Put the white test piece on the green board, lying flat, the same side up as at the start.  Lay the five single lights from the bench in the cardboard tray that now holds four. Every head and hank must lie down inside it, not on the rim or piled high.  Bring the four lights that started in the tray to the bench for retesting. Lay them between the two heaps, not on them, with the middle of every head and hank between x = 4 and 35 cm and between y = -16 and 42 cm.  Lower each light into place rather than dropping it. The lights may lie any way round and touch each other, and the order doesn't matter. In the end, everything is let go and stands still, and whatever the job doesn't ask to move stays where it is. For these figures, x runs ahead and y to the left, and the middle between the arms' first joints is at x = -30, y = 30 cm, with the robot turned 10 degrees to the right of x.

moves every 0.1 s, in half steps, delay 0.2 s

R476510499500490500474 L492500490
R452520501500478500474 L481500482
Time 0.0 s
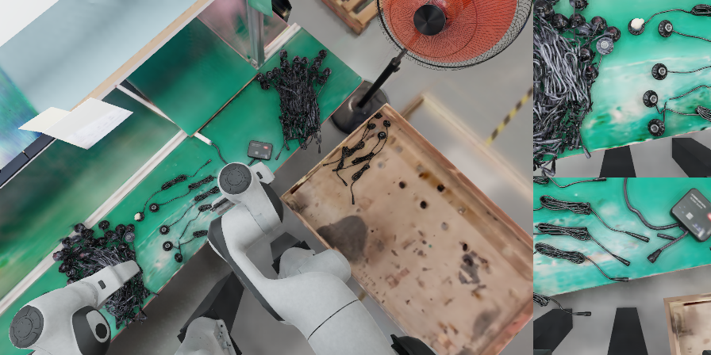C580 R484706272499600498582502557078e551619180 L390702206501600504580497559079e457619110

R428530500500468500488 L461500460
R413540500497462499509 L441500438
R427538502495468498500 L444500439
R427538507495468498500 L441500432
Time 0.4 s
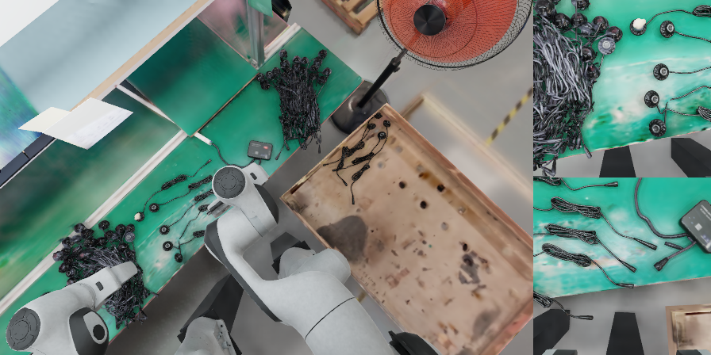C580 R477708271498600501575500566053e550618183 L387702204501600505580496560078e458619110

R426538510495468498500 L441498427
R434532508496472500500 L450498434
R428534504494470500500 L446498427
R425536501494468500500 L442496425
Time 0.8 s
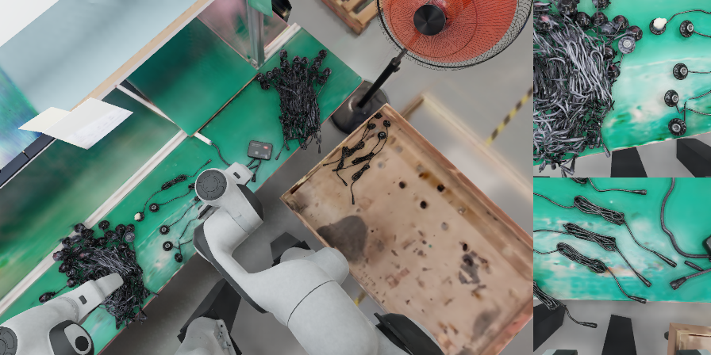C580 R468712271499600501565499576051e545615190 L378703195501600505580496560078e458619110

R432534503494472500500 L450496432
R426538501496470500500 L446494427
R422540500495468498500 L442496425
R431536501496470500500 L449496437
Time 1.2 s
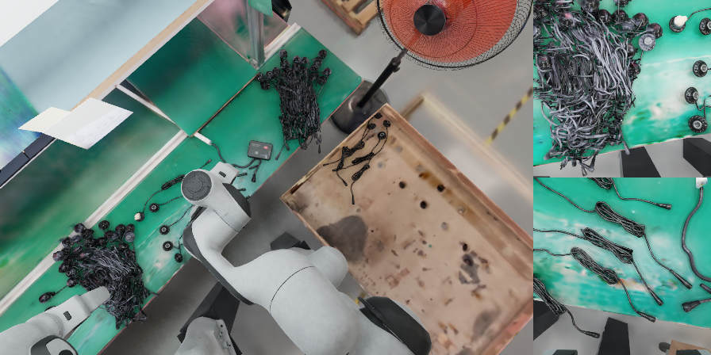C580 R460715271499600501554500584051e539613197 L370703187501600506580496560078e458620110

R422538500495468498500 L454498443
R416542501496464500500 L460500452
R406546498496460500500 L468502459494504500500
R399550497496458500500 L470504465493504499500
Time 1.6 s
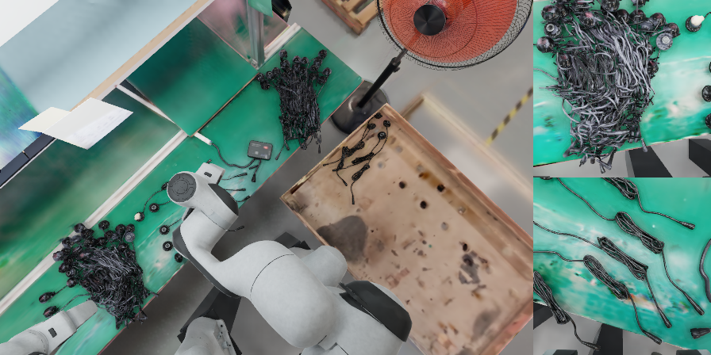C580 R450719270500600501540499592051e532612203 L363702179500600507580496560078e459620110

R396552496495456498500 L478506474493504499500
R397554498495456498500 L483506481493502499500
R397554498495456498500 L487508484493502499500
R397552498497456499500 L487508486493502499500
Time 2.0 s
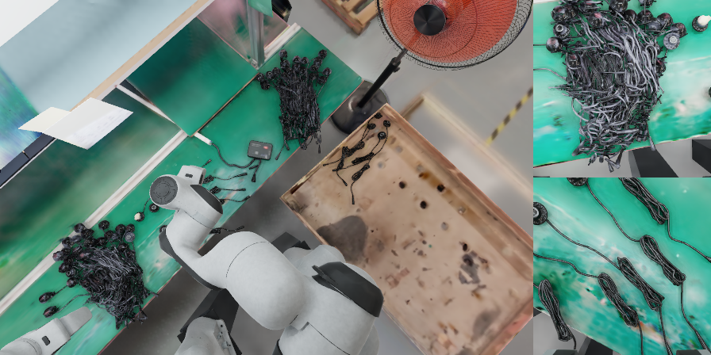C580 R437724269499600501521500598051e522613210 L361701176499600507580496560078e459620109

R397552498497456499500 L487508486493502499500
R399552497499456498500 L487508486493502499500
R401552496499454498500 L489506489495502498500
R401552496499454498500 L492504492
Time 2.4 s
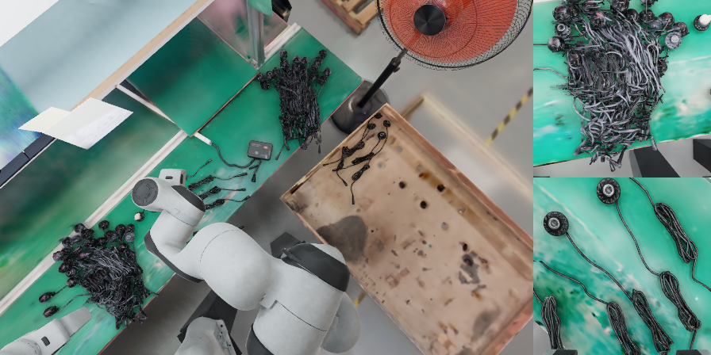C580 R423729267499600499500501600051e511616217 L360702175499600506580497560078e459620110

R400552494499454498500 L495502498
R400554494501454497500
R398554495501456497500
R397554493501456497500
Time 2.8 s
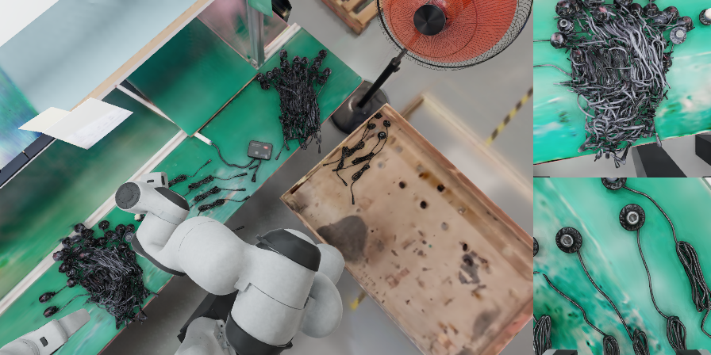C580 R410734265499600499479501598051e501620223 L359703174500600504580497560078e458619111

R398554491501454497500 L504498500
R398554491501454497500 L504498500
R400552490499454498500 L504498500
R401552487499454498500
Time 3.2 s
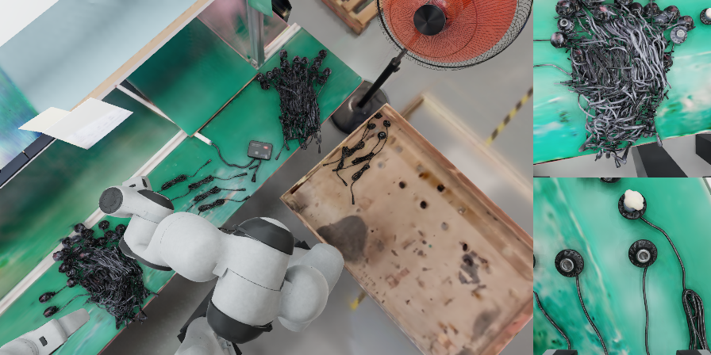C580 R397740263499600500459500591051e492626227 L359703174501600504580497560078e457619111

R408550489500458496500
R415546490500462496500
R424542491500466496500
R434536493500470496500
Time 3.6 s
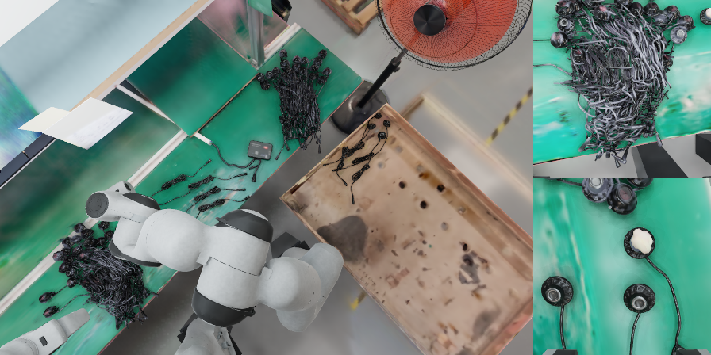C580 R384745260498600500442499581051e483633231 L359703174501600504580497560078e457619111

R446532495500474496500
R462526498500482494500
R470522500500488496500
R474520500500492496500
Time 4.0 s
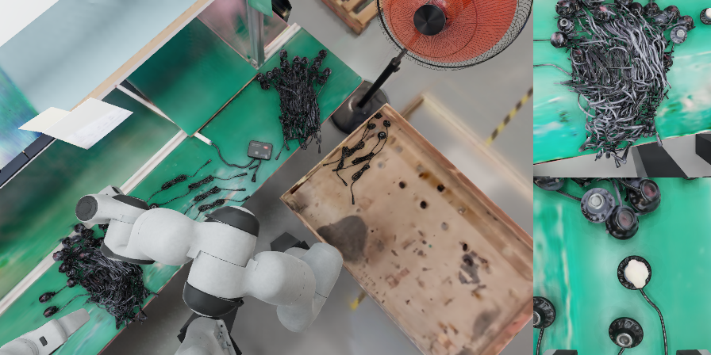C580 R376749259498600499433499574051e478639232 L359703174501600504580497560078e457619111

R473520498502494495500
R475520497502494495500
R475520497500496496500
R475522497500496496500
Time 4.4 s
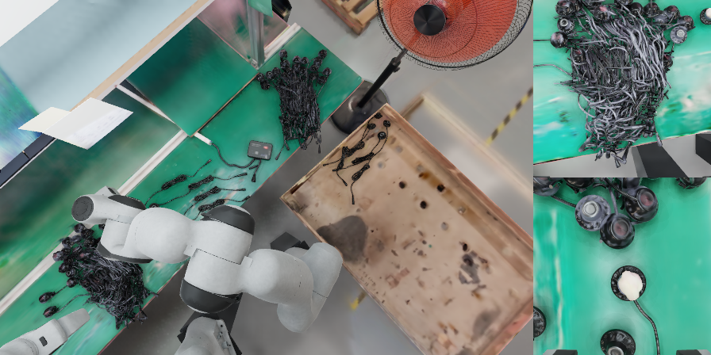C580 R373750258498600499432499573051e475642233 L359702174500600504580497560078e457619111

R478522499500496496500
R482520499502498495500
R487516501502498495500 L503504501
R492514501502498495500 L501504502
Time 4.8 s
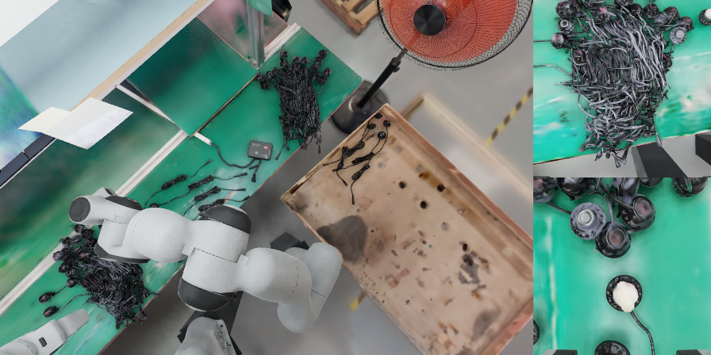C580 R371751258498600499431499573051e474643233 L359702174500600505580497560078e458619111

R494512502502498495500
R497512503
R497512503
R496512502
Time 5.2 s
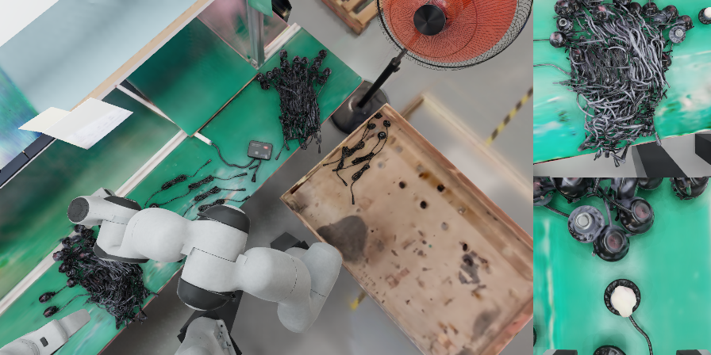C580 R370751258498600499431499572051e473644233 L360702174501600505580497559078e458619111

R496510502
R496506502
hold
hold
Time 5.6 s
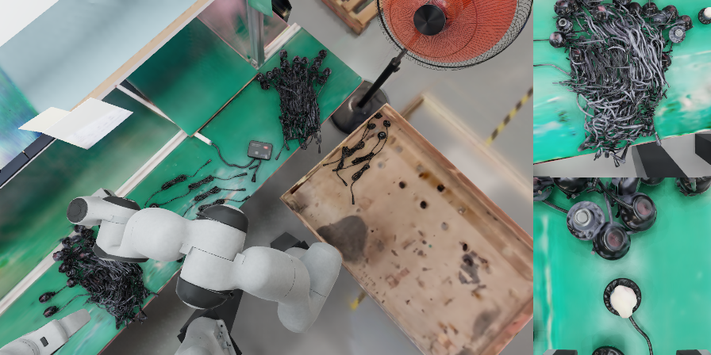C580 R369753258500600500430500571051e472646233 L360702174501600505580497559078e458619111

R503496501
R502496499
R504498498
R504498498
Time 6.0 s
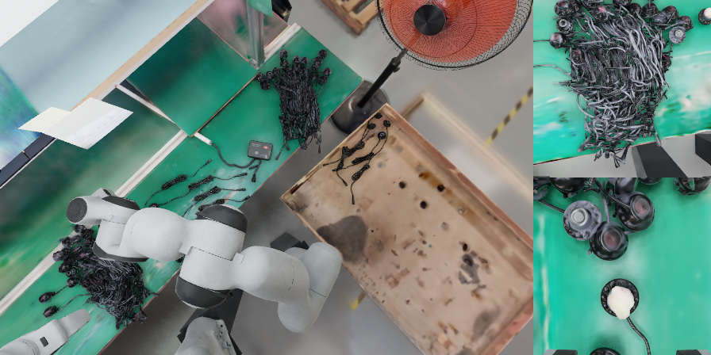C580 R369753258500600500430500572051e472646233 L360702175500600505580497559078e458619111

R504498498
R504498498
R504498498
R504498498
R504498498
R504498498
R504498498
R504498500
R504498500
R504498500
R498514490500488500500
R491532480500474500500
R488562477500470500500
R484588477498468501500
R482580484496476502500
R482576493495484504500
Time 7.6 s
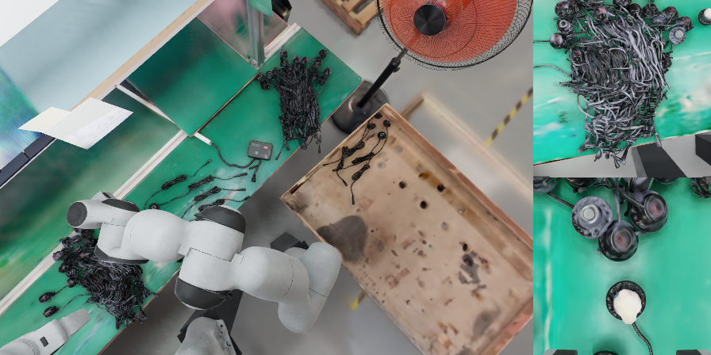C580 R370757255502600502424500565051e470648233 L360702175500600505580497559078e458619111

R478562500495490504500
R476550506496492506500
R475542508496494506500
R475536508496494506500
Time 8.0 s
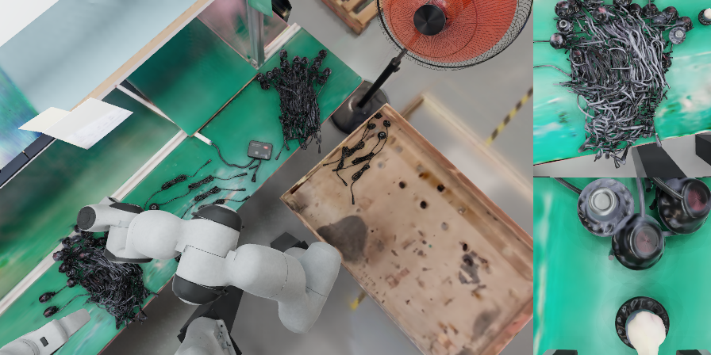C580 R370766253503600501421502561051e468652234 L359702175500600505580497559078e458619111

R475532508498494505500
R476528510498494505500
R476526510499496507500
R477522507499496507500
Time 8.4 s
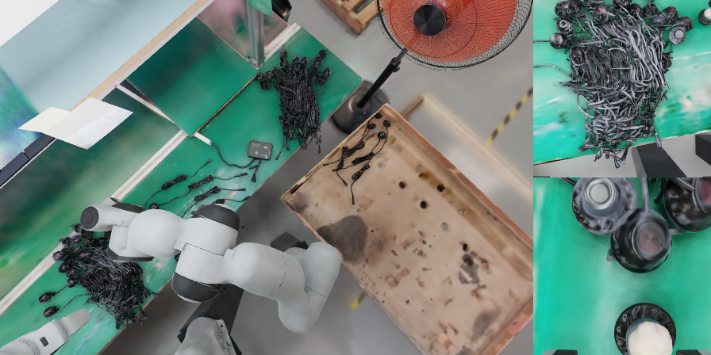C580 R370769253503600501421502561051e467653234 L359702175500600505580497559078e458619111

R477520507498496505500
R479518507498496505495
R479516507498496505495
R479516507498496505495
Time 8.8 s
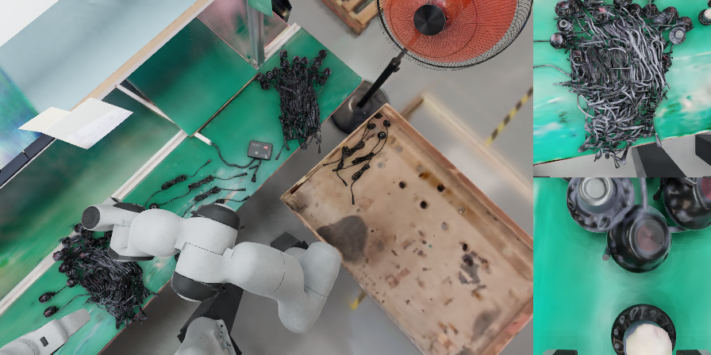C580 R370770253503600501421502561049e466654235 L359702175500600505580497560078e458619111

R481516506498496505495
R484514504497496503495
R490508502498498501495
R496502502498498501495
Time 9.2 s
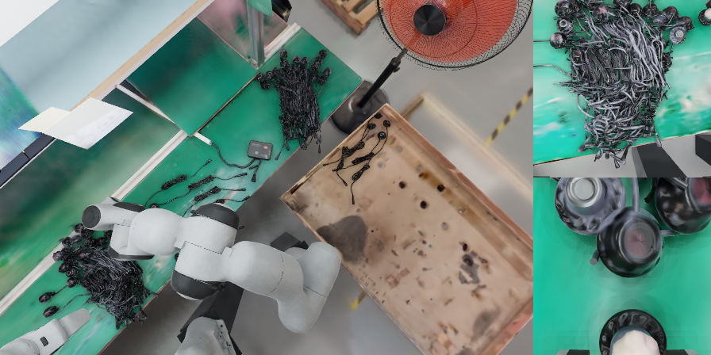C580 R368771254501600500420500559034e466656235 L359703175500600505580497560078e458619111

R500496500498500501495
R502492499500500500495
R503492497500500500495
R505494496500500500495
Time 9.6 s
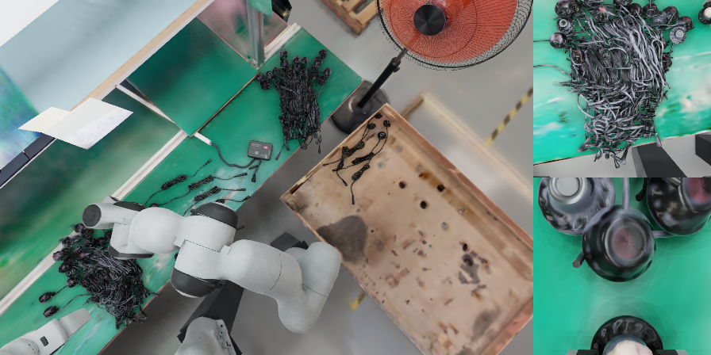C580 R367772255500600500419500559028e465658235 L359703175500600505580497560078e458619111

R505494496499500498495
R506494498499500498495
R506494498499500498495
R506472498499502498507
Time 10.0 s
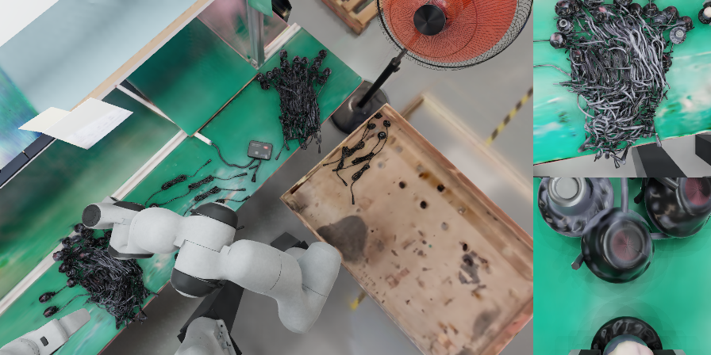C580 R367772254500600500419500559027e465658235 L359703175500600505580497560078e458619111

R506450498
R506432500
R510422498
R512428497
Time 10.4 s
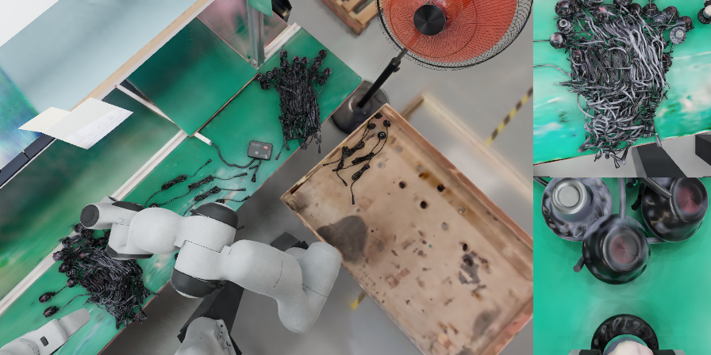C580 R366768255500600500419499559027e466656235 L359703175500600505580497560078e458619111

R516440496
R519464494
R521484493
R520498491
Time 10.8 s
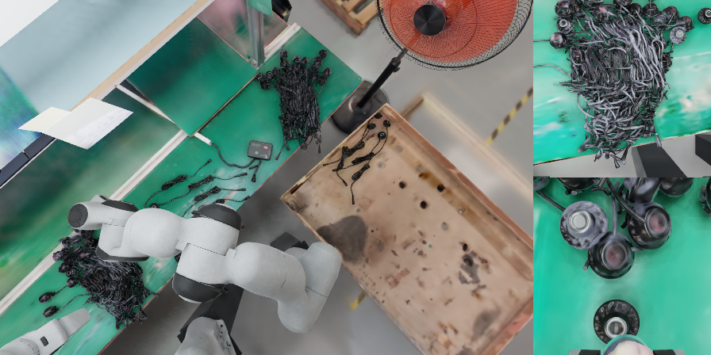C580 R365758255499600502419499559027e468652234 L359703175500600505580497560078e458619111

R518502492
R517502493
R513498495
R510494498
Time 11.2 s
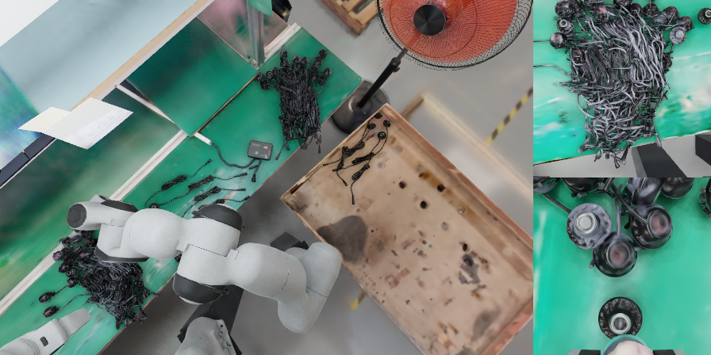C580 R366758255500600501419500559027e469650234 L359703175500600505580497560078e458619111

R506494500
R504494498
R500498500
hold
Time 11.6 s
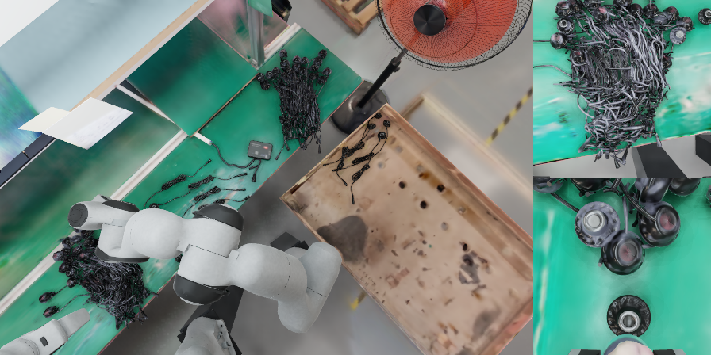C580 R367758254501600500420501560027e469650234 L359702175500600505580497560078e458619111

hold
R498504501
R498504501
R498504501
R498504501
R498504501
R498502501
R498502501
R496502502
R496502502
R496502502
R496502502
R496502502
R496502502
R510502528501502502500
R523502553501504502500
R530502570501506502500
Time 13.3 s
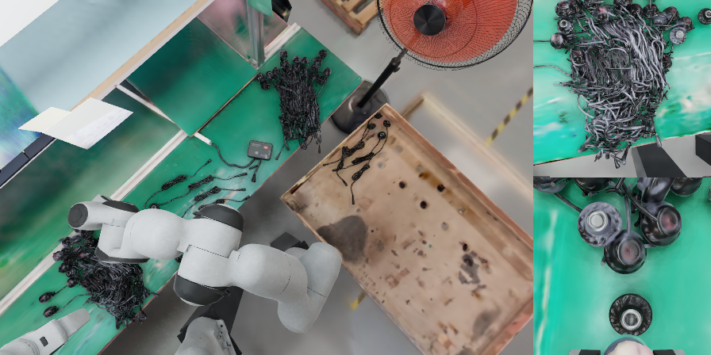C580 R368757255501600500420501560027e470649235 L359702175500600505580497560078e458619111

R539502583501508502500
R542502584501508502500
R544500584501508502500
R543498582501508502500
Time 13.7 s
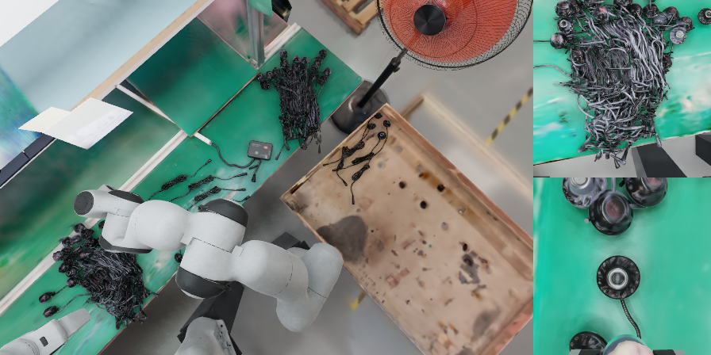C580 R372758266501600500422501562027e472649238 L359702175500600505580497560078e458619111

R545496581502508504500
R544496579502508504500
R545494581502510504500
R545494581502510504500
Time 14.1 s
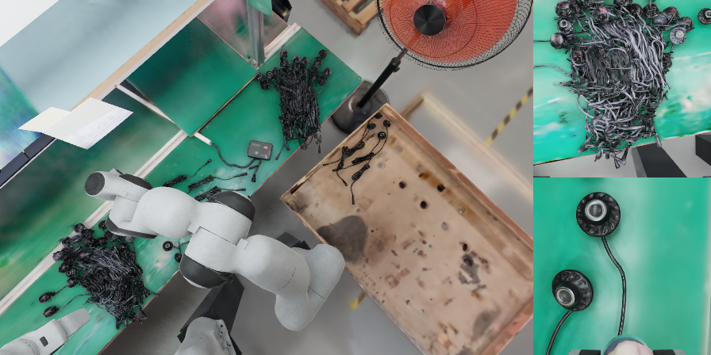C580 R379759280501600499424502565027e475649243 L359702175500600505580497560078e458619111

R545492581502510504500
R543492582503508503500
R543492582503508503500
R539492583503508503500
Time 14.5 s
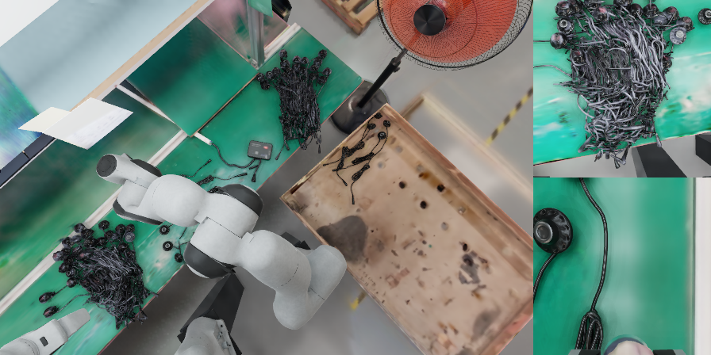C580 R386759293501600499428502569027e478649247 L359702175500600505580497560078e458619111

R538490584502508504500
R535490587502508504500
R534492590503510503500
R532494591503510501500
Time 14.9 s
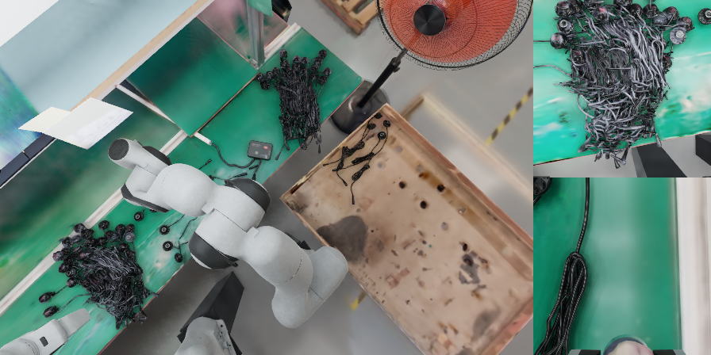C580 R393759305501600499431501572027e481649251 L359702175500600505580497560078e458619111

R530498592503510501500
R529502590500508500500
R528504592500508500500
R528504592500508500500
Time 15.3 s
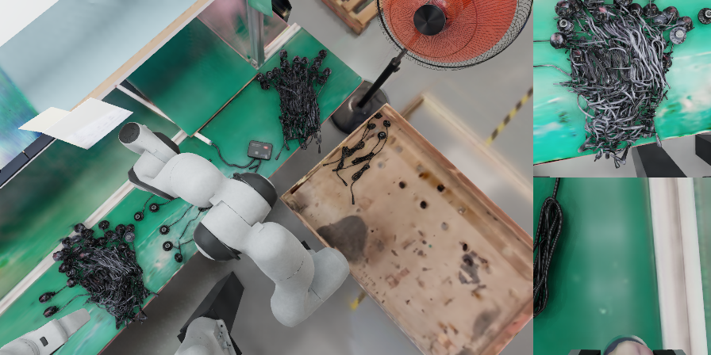C580 R400757318500600500434500575027e484650255 L359702175500600505580497560078e458619111

R529504594500510500500
R529502594500510500500
R529502594500510500500
R527502595500508500500
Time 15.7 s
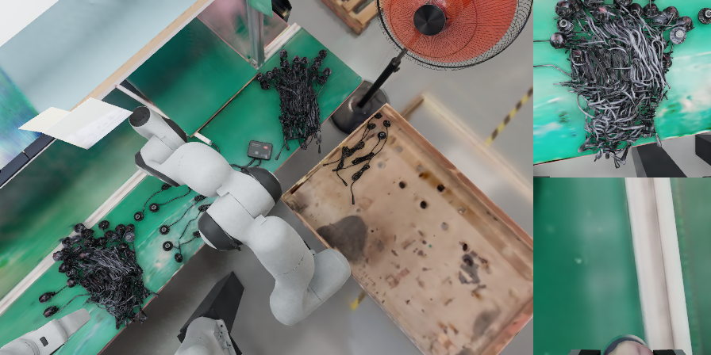C580 R406758331500600500438500578027e486654260 L359702175500600505580497560078e458619111

R527502595500508500500
R528504597500508500500
R527504595500508500500
R524504588500508500500
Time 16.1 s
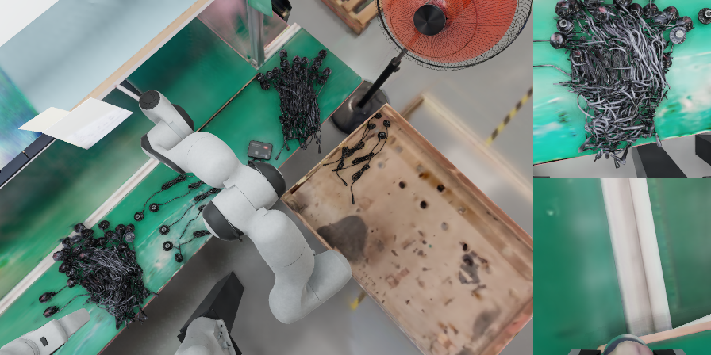C580 R412757345499600499441500581027e488659265 L359702175500600505580497560078e458619111

R519506581500506500500
R514514568
R508524560
R502538547
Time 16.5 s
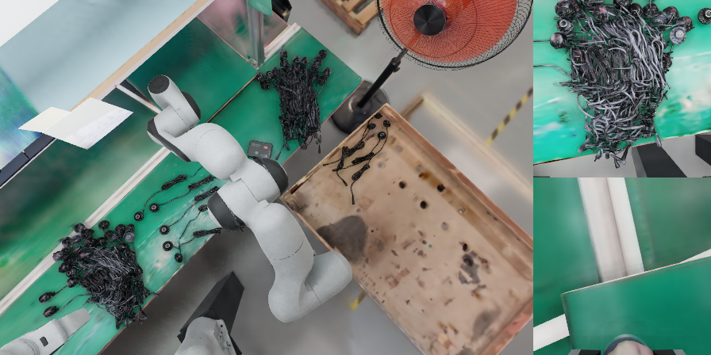C580 R418758356499600499444501583027e489665269 L359702175500600505580497560078e458619111

R498548536
R495548524
R492544516
R492530512
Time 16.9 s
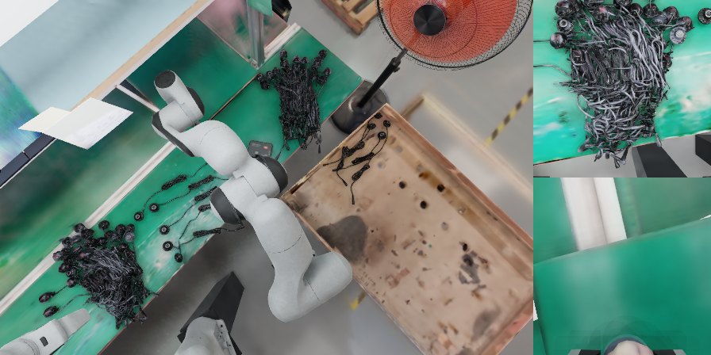C580 R420764360499600498444501583027e489672271 L359702175500600505580497560078e458619111

R490518513
R490510513
R490504513
R489502511506500500527
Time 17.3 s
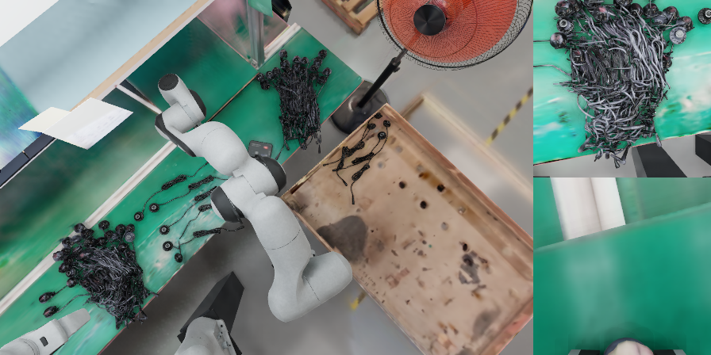C580 R420769361500600497444502583027e489676272 L359702175500600505580497560078e458619111

R489500511506500500527
R489500511506500500518
R489500511
R489500511
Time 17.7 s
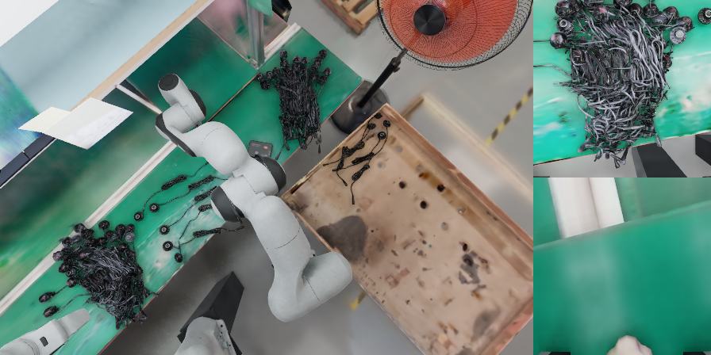C580 R420769361499600497444502583055e488677272 L359702175500600505580497560078e458619111

R491500510
R494502507
R497502503
R499470503
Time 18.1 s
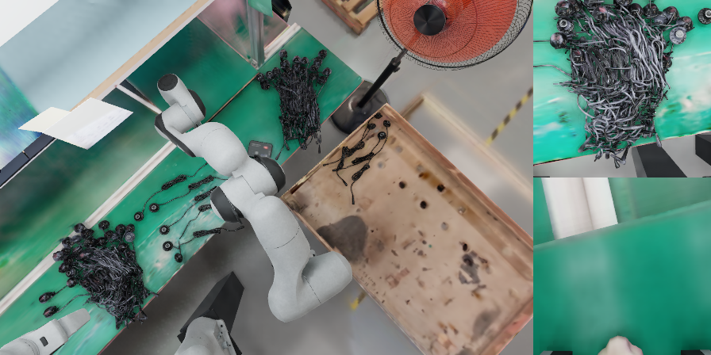C580 R419769362499600499444500583053e488677272 L359702175500600505580497560078e458619111

R501436502
R500406478
R499384452
R497402416495502498500
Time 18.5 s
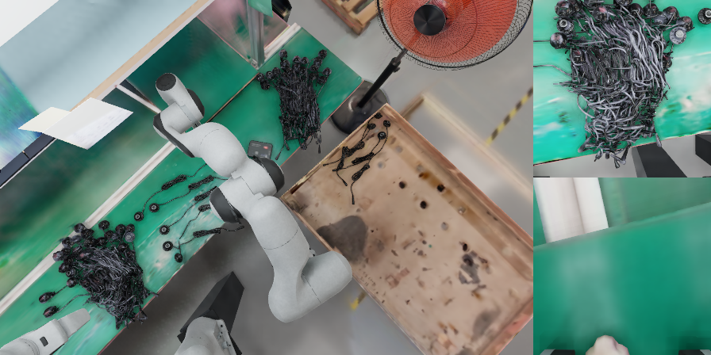C580 R417765364498600502444497583053e487675271 L359702175500600505580497560078e458619111

R500430387492504497500
R505460374491504495500
R508480369492504497500
R509488368494504496500
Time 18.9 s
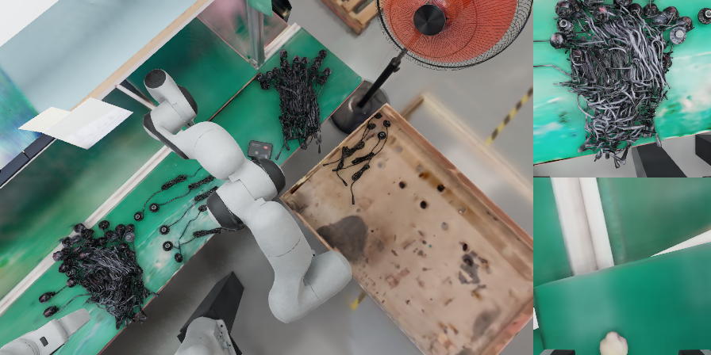C580 R413754356498600502443497582053e488665268 L359702175500600505580497560078e458619111

R512488373495504498500
R512484373497506497500
R511480372497504497500
R513480377
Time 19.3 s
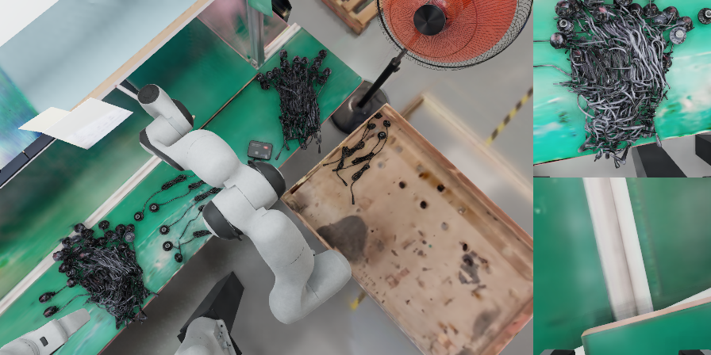C580 R410754342498600501444498583053e487656262 L359702175500600505580497560078e458619111

R512480373
R514480373497504499500
R515480376
R514480375
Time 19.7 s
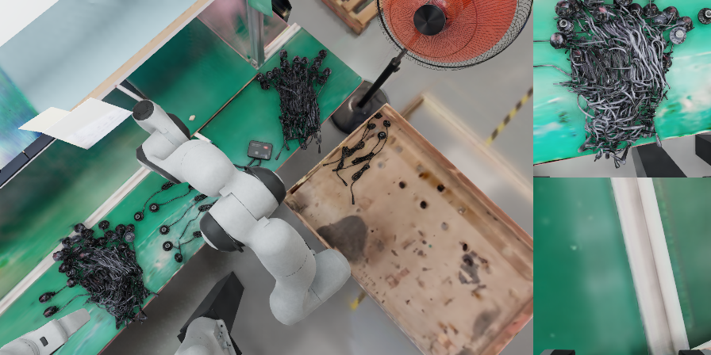C580 R407753328498600500444499583053e488649257 L359702175500600505580497560078e458619111

R514480375
R516482378
R517482386
R521484400
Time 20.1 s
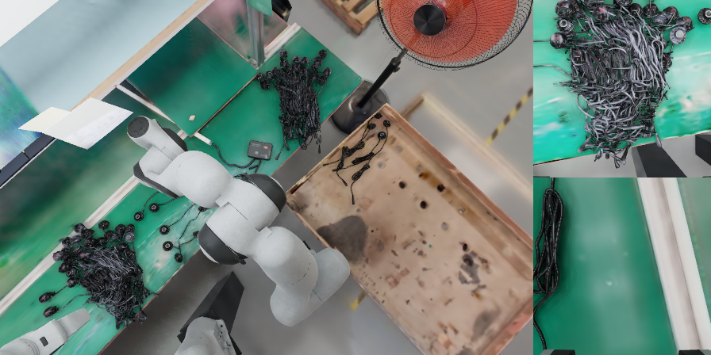C580 R405752315498600500445499583053e488643252 L359702175500600505580497560078e458619111

R523484415500504496500
R524486429
R526486437
R526486443
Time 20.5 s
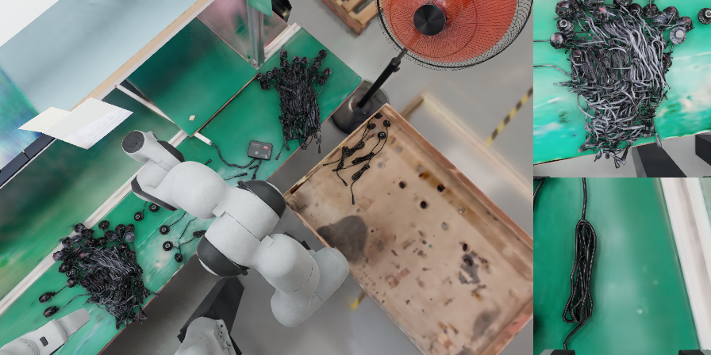C580 R403752305498600499445500584053e488640248 L359702175500600505580497560078e458619111

R526488448
R527488450
R525488451
R525488451
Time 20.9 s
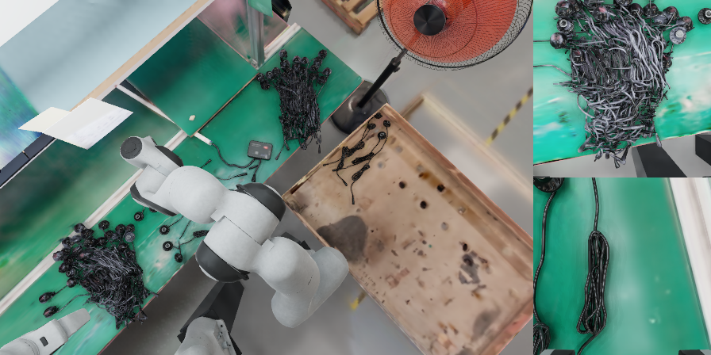C580 R403752301499600499446500584053e488638246 L359702175500600505580497560078e458619111

R526488454
R526488459
R528488464
R530488468
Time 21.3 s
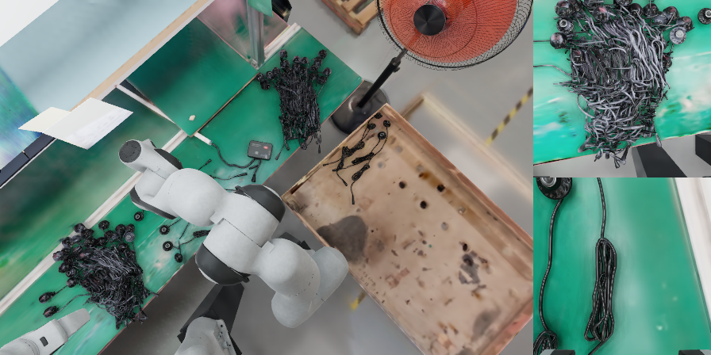C580 R402752299499600499446500584053e488638245 L359702175500600505580497560078e458619111

R529488470
R529488470
R529490470
R529496475
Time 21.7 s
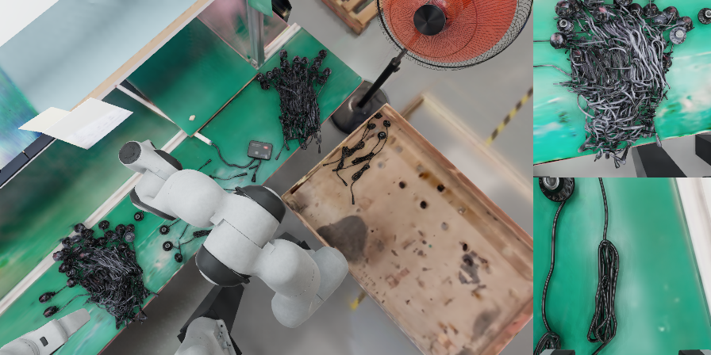C580 R402750298498600500446499584053e489636244 L359702175500600505580497560078e458619111

R525504483
R518512490
R508512499
R500510504
